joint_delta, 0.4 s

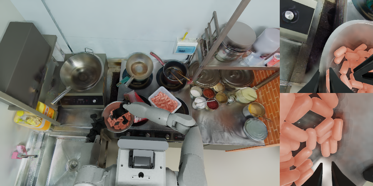R joints -53 -15 90 80 70 49 17, 431 230 68, -24 56 -80, -58 58 58, 13. L joints -34 16 8 -122 45 34 -13, 404 312 97, 80 -7 -60, 18 -92 34, 13. Camera 76 18 1408, 40 1 -92, 6 -100 2

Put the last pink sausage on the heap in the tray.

R477509534491486480488501 L500501498500499501500495
